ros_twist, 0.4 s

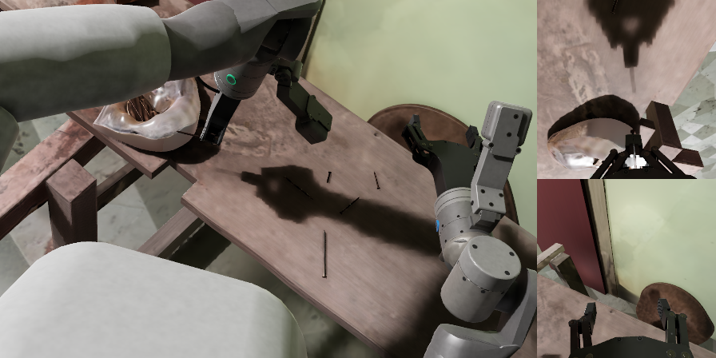R 568 -234 176, 95 13 -30, 13 -99 -1, 72. L 519 65 70, -1 17 -99, -100 -2 0, 1. Camera -5 -7 876, 52 -3 -86, 24 -96 17

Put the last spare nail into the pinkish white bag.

right_twist: {linear: {x: 0.000, y: 0.000, z: 0.000}, angular: {x: 0.00, y: 0.00, z: 0.00}}
right_gripper: {position: 0.072}
left_twist: {linear: {x: 0.036, y: 0.120, z: 0.037}, angular: {x: -0.01, y: 0.01, z: -0.93}}
left_gripper: {position: 0.000}
